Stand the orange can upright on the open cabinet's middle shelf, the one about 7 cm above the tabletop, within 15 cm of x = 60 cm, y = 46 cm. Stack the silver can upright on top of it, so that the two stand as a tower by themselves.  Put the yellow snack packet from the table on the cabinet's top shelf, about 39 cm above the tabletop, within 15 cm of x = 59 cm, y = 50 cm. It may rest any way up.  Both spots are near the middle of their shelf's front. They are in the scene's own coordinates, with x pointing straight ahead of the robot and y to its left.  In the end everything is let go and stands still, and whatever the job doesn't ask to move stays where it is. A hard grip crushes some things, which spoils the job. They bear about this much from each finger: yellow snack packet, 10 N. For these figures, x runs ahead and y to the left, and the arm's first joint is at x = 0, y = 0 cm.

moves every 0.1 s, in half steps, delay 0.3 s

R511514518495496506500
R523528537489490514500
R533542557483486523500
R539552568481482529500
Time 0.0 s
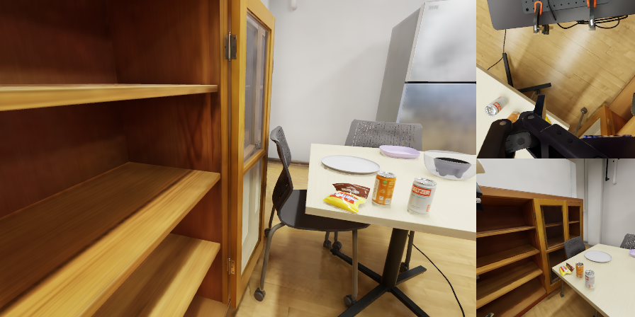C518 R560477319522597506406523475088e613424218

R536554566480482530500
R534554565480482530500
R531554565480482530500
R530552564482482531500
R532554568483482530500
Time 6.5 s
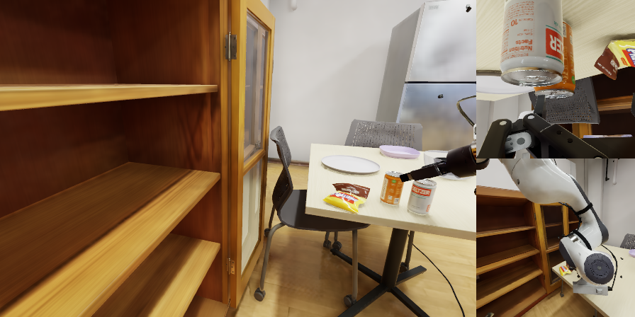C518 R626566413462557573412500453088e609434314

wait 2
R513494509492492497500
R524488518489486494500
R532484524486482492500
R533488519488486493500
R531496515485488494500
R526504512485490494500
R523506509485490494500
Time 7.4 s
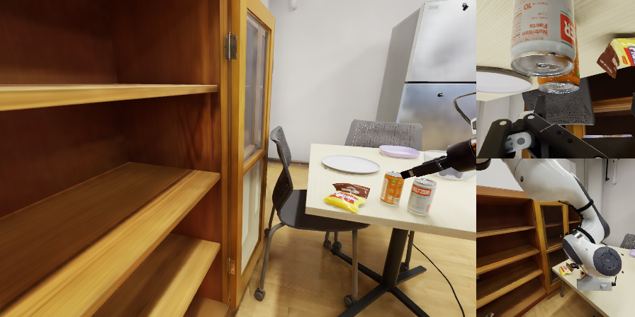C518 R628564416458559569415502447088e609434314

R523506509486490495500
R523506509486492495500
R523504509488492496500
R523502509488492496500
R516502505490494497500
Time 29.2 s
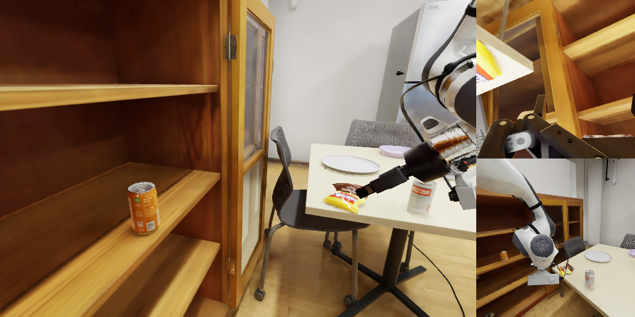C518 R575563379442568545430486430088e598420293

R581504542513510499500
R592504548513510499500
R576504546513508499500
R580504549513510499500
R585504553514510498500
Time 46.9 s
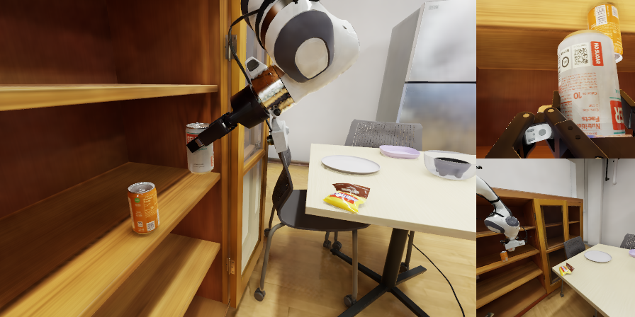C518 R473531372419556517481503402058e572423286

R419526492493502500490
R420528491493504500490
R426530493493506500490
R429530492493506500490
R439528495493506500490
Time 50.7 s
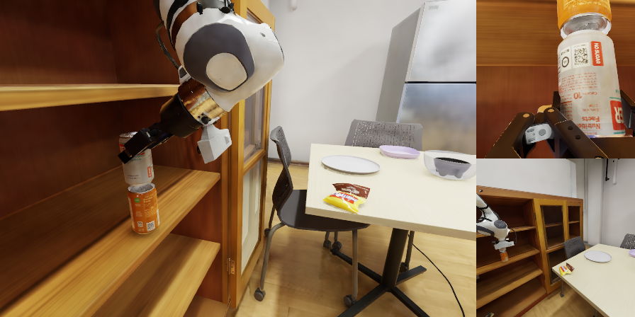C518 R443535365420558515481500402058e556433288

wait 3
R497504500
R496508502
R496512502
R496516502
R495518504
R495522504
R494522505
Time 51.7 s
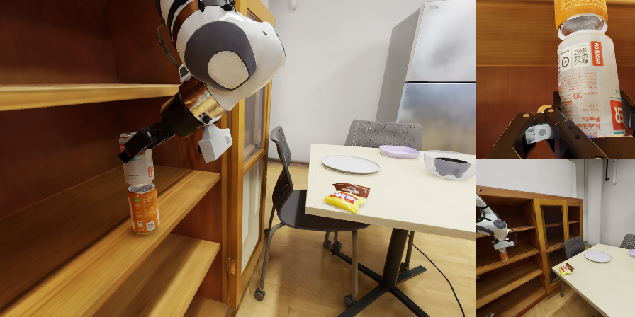C518 R444535364420558515482500402058e557432288

R492522507
R492520507
R491516508
R491514508
R491512508
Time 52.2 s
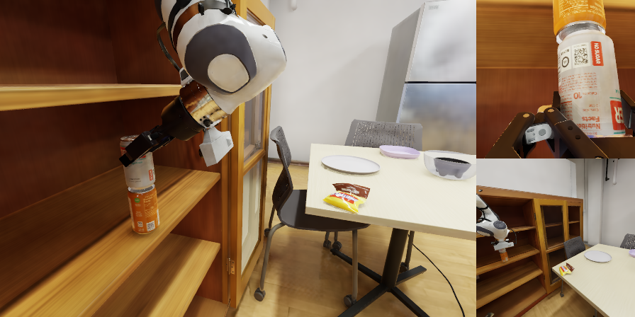C518 R444537364420558515482500402058e556433288

R491510508
R491510508
R491506508
R491506508
R494506505
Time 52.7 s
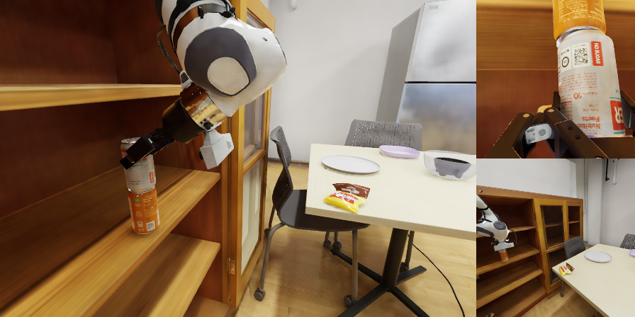C518 R444538363420558515482500402058e556433288

R496506505
R500506503
R503506500
R504506501
R506506499
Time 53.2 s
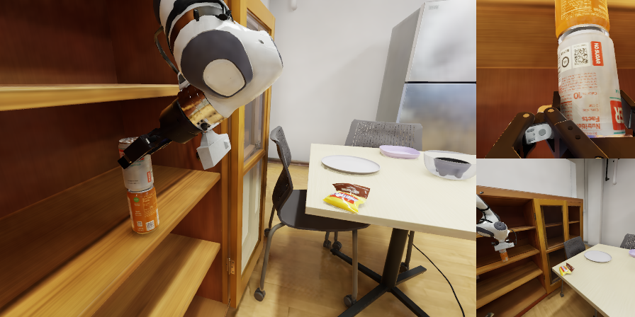C518 R443538365420558515482500402058e555434288

R504506498
R504506498
R504506498
R504506498
R504506498500500500530
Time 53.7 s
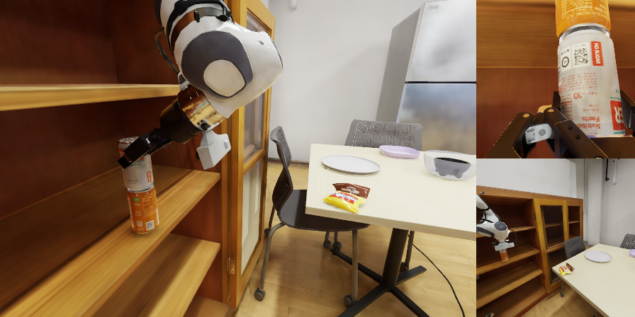C518 R443538365419557515482500402058e555434289

R504506498500500500530
R504506498498500499530
R502500497500500500523
R498488499500500500514
R497480498500500503505
R497480498
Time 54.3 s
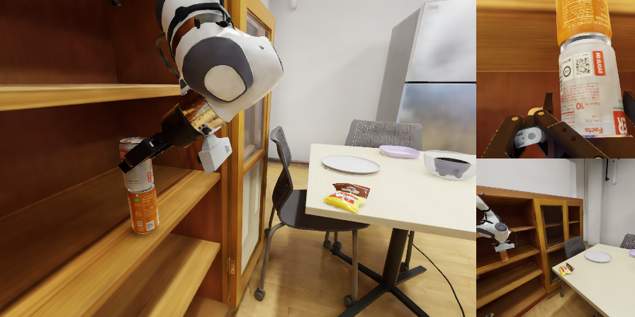C518 R443541365420558515482500402078e554435289

R497480498
R498484499
R500490497
R502498497
R502504497
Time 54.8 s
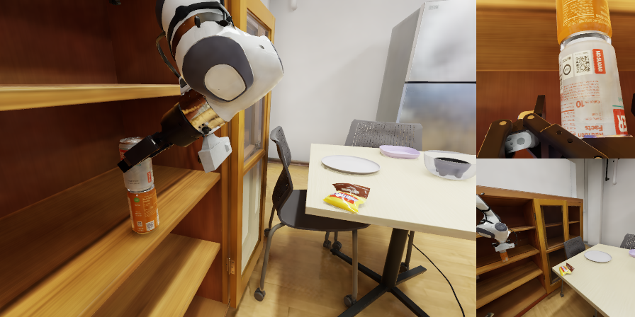C518 R443539365420558515482500402088e555435289

R502506497
R502506497
R502504497
hold
hold
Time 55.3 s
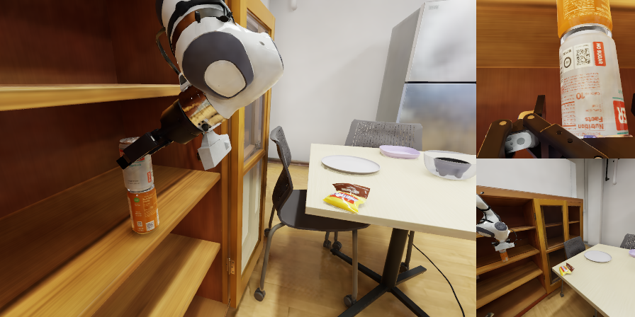C518 R443538365419557515482500402088e555434289

hold
R521484495
R544468490
R579442487
R609422483
R622428490496502495500
R625444495493502490500
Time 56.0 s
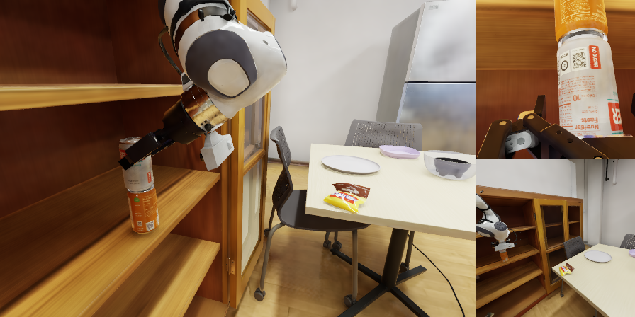C518 R445537364420558515481500402088e557432288

R620462499491504486500
R610488509487506481500
R602506520483508475500
R596516531482510474500
R593522539482512474500
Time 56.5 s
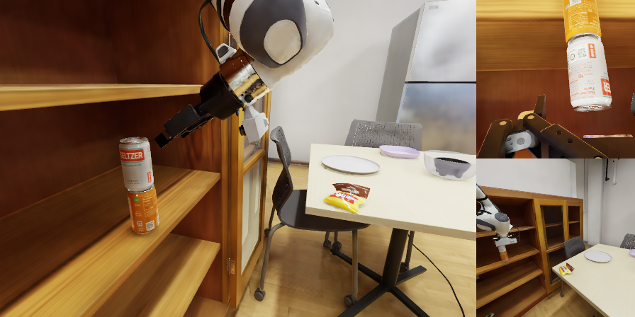C518 R465527365423561516478498402088e570423283

R591524545482514474500
R590524546482514474500
R589522548481514471500
R587520547481514471500
R586520548483516473500
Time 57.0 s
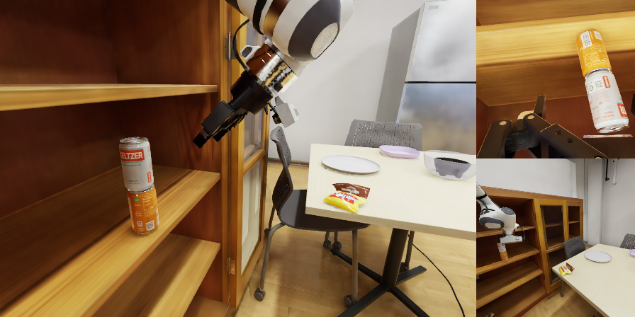C518 R482531370434574514471491405088e576420282

R585520550483516473500
R585524553483516473500
R586526556483514473500
R559518548490510480500
R554518555491510478493
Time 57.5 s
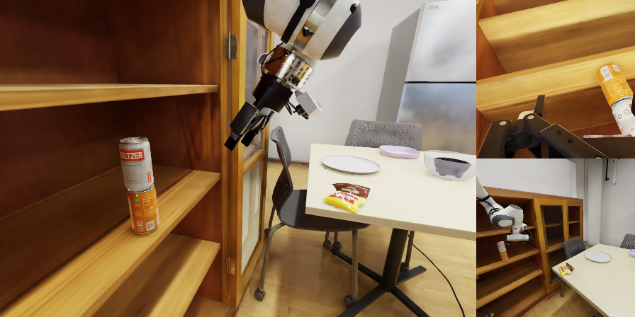C518 R500536378450586508459485410088e578420284

R557520562489510477493
R566524569489510474495
R551520562493508480500
R556522566493508480500
R560522567491506478500e483528547
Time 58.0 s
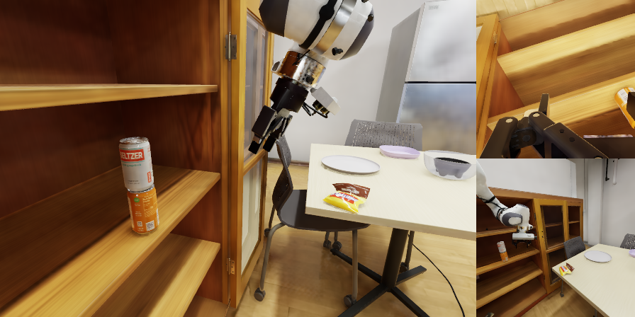C518 R512540382460591503453482414080e578421286

R571524572489506477500e482532554
R554518565494506481500
R555520568493506482492
R556522566493504482492
R567526571491504481493
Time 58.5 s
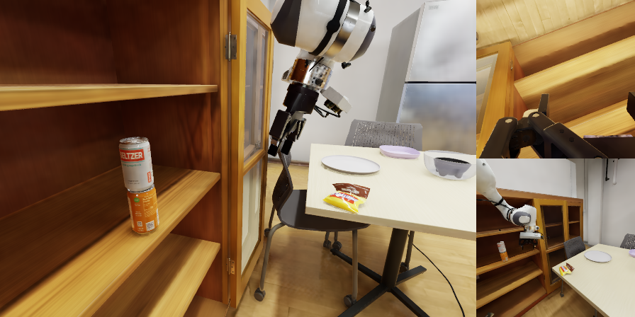C518 R525544389469595497447480417081e577424292

R553520564495504484500
R559522568495502484500
R563524569495500484500
R574526575494500481500
R559520566496500485500
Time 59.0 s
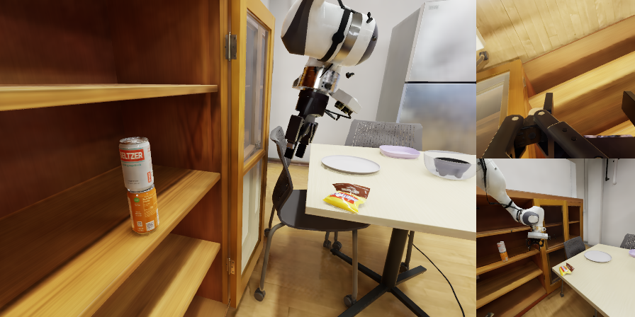C518 R536547395475596492444478420073e576427298

R562522568496498485493
R563524569495496486493
R574526575495494486494
R560522567497494488500
R566524569497492488500
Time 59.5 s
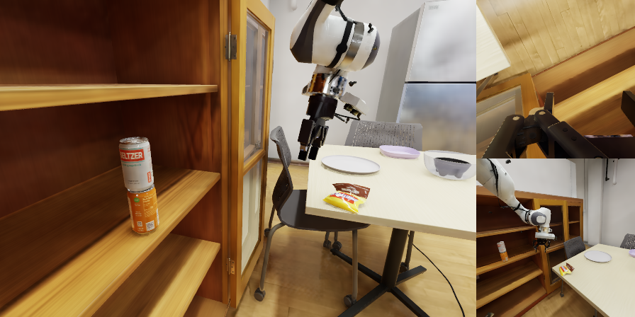C518 R547551402479597487441477423069e575432305

R568526570496490489500
R577528574496488489500e516562566
R561524565497490490500e514552555
R565526567499490492492
R565528567499490494492
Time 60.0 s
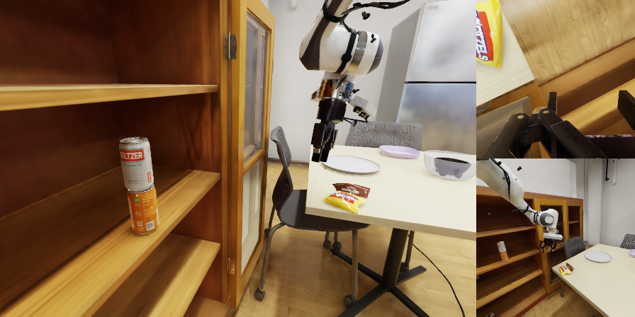C518 R559554409482597482441475423066e576438312

R573530573496488495493
R555524563498488496500
R560528567498488496493
R562530568498488496493
R570532574497486498494
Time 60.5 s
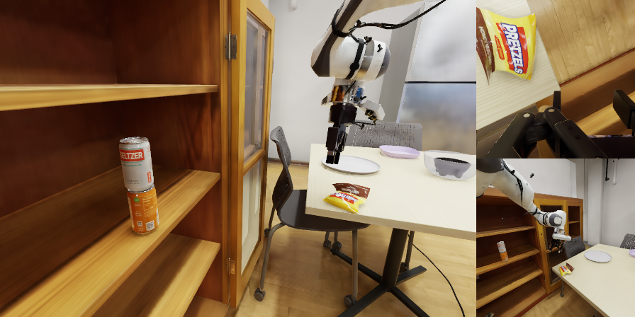C518 R572558416483596479443473422057e580445320

R555528563498488496500
R560530564498488499493
R557530564498488499493
R555530563498488499494
R552528561500488497500
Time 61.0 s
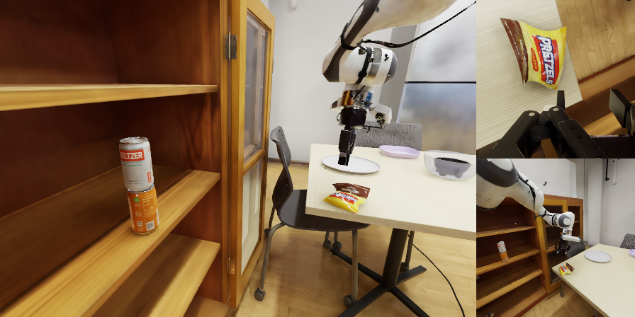C518 R583561423482595476446470421050e586454328

R539526551501490496500
R531524545501490496495
R525522541501490496495
R522520538501490496500
R521518535501492496500
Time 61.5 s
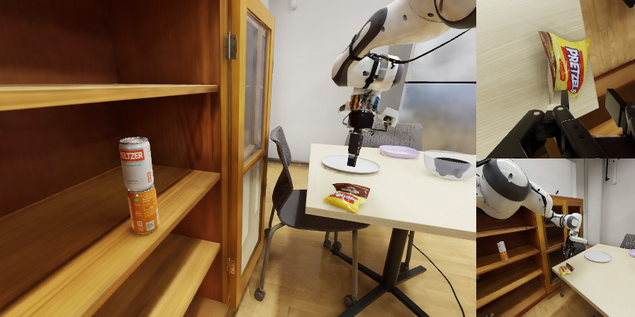C518 R593564430481595473450467420043e592464334

R522518534501492496500
R522518531501492496500
R523518529501492496500
R520518527501492496500
R515518523502494494500
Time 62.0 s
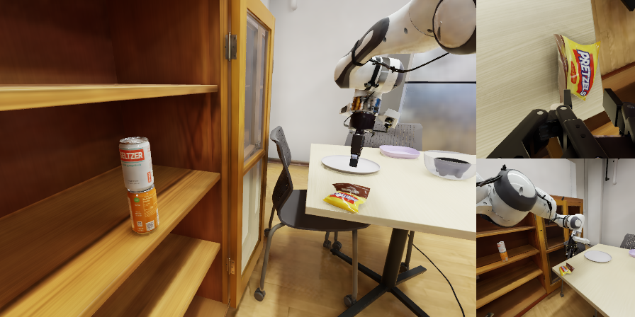C518 R596565433481594472452466419038e596472337

R509516522502494494500
R504514518502494494500
R504512515502494494500
R504512515502496494500
R505512514502496494500
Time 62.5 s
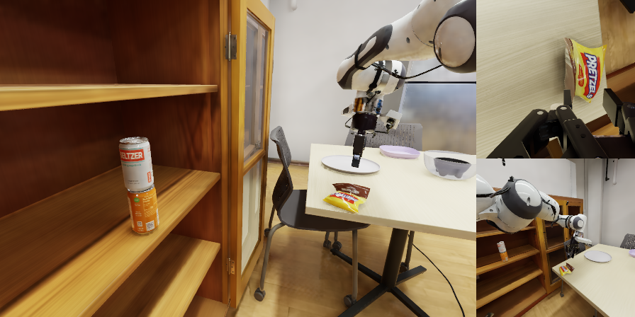C518 R598566435481594471453465419038e599478339

R503510512502496494500
R502504511
R498498509
R498494506
R498492503
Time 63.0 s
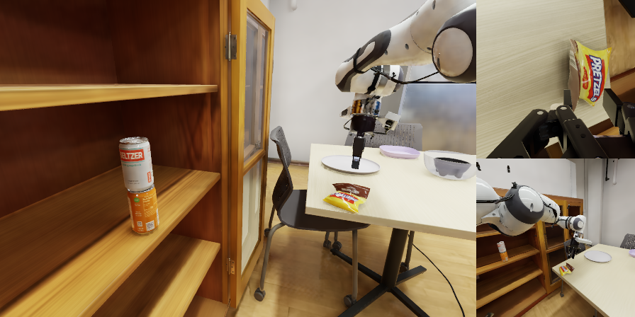C518 R599568436483594471454466418038e600480339

R500494500
hold
hold
hold
R498502496
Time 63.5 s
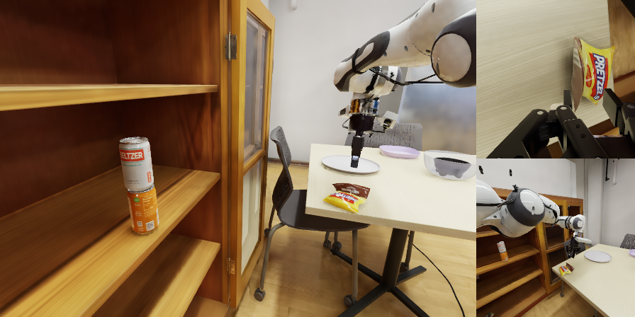C518 R599568437485595471454468417038e600482339

R498502496
hold
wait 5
R499496502
R499496502
R495516494
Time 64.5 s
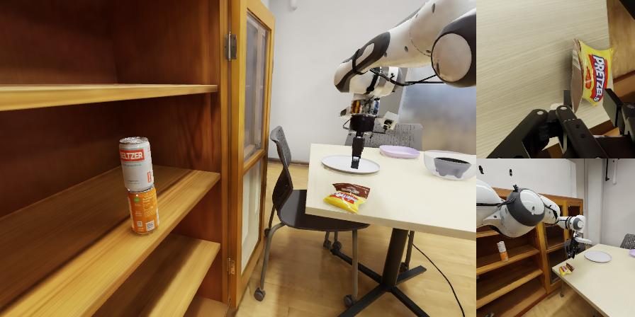C518 R599568436484594471454467418038e600482339

R492538484
R489556477
R489562474
R494546478
R496536482
R497528488
R496524492
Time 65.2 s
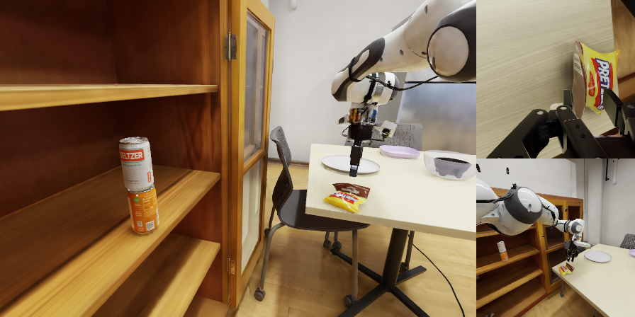C518 R597576434485594470453467418038e597480339

R496518495
R497516498
R497514500504500505500
R497514500504500505500
R496516502505500504500
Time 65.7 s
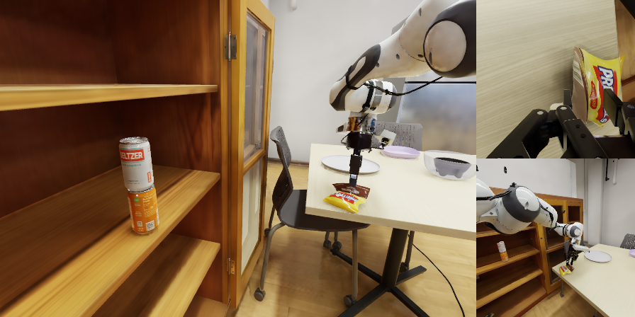C518 R597582431486594470453467418038e595479339

R496518502505498504500
R495514504505498504500
R495508504504498505500
R498504506504498505500
R498500509505500506500
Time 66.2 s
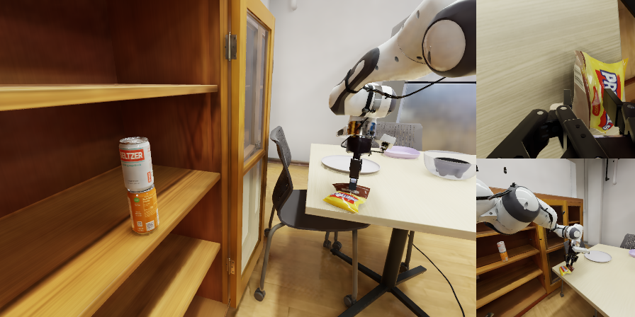C518 R596585429486594470453467418038e594479338

R498500509506500505500
R498500509506500505485
R501498506504500505485
R500498503500500503487
hold
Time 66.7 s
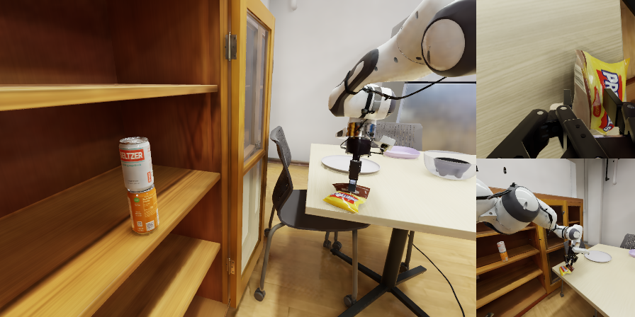C518 R596586429485594470453467418037e594478338

hold
hold
hold
hold
hold
hold
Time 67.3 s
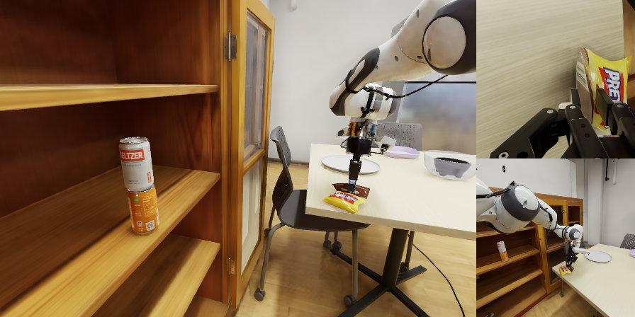C518 R596586430484595472453467418023e594478338

hold
R500502500500498500494
R500502500500498500494
R500502500500500500495
hold
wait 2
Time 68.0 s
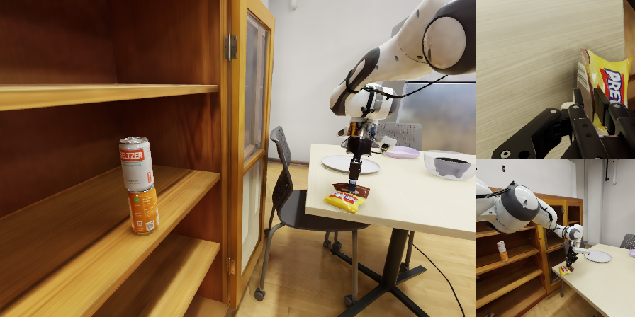C518 R596586430484595472454467418017e594477338

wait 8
R500484500
R500466500
R500440500
R497416500
R496408499
R495410496
R496436492
R497460490
R497480488
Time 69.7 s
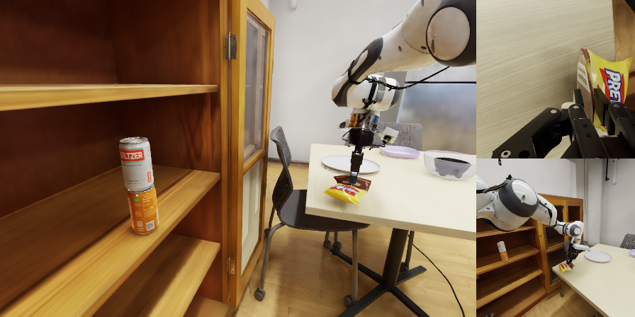C518 R597577431483595472454467417017e595475338

R498488486
R498490486
R499490487
R499490487
R500488490
R503490492
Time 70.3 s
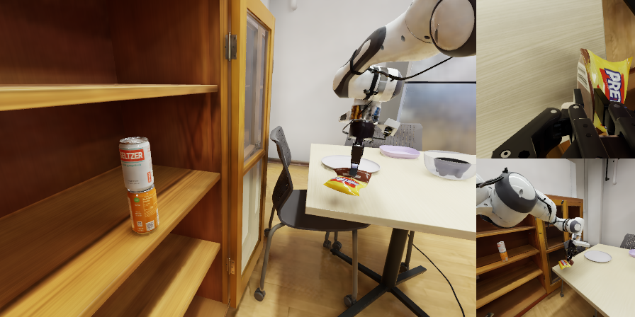C518 R596572431482594472454467417017e594471337

R504494495
R504498498
hold
R500504503
R499504504
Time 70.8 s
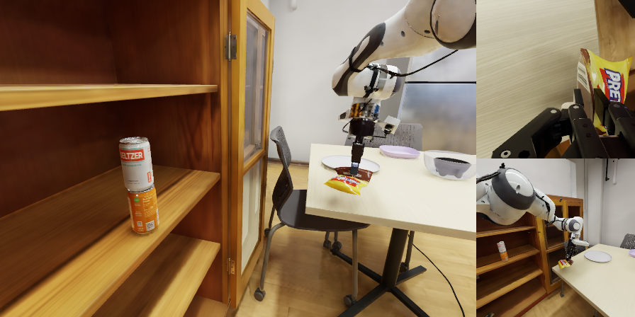C518 R596570430484594471453467418017e594470336

R500504507
R500504507
R500504507
R500504507
R500504507
R500504507
R500504507
R500504507
R499504504
R499504504
R499502504
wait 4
